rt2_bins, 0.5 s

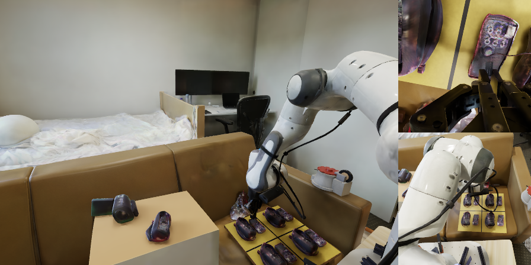R 536 -194 115, 0 2 -100, -9 100 2, 7. Camera 1 467 776, 81 -52 -28, -54 -84 0

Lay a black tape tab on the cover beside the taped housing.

0 128 128 129 128 128 128 255
